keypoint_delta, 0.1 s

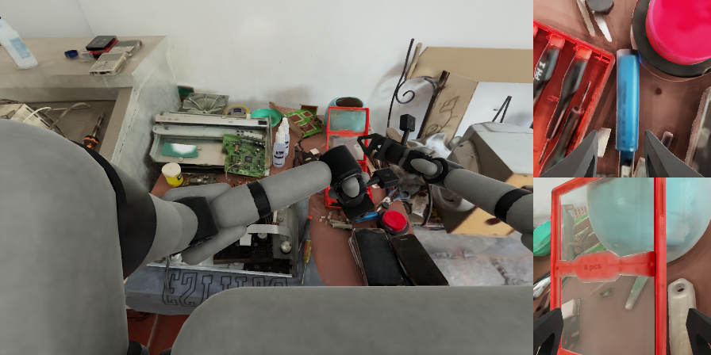R 332 471 612, -40 29 87, 85 46 24, 78. L 248 517 375, 47 87 14, 27 1 -96, 30. Base. Camera 556, 1 72 69, 100 -1 0

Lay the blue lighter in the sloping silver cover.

R500500500496498499504502501 L507515503499499500499499500 B500500500
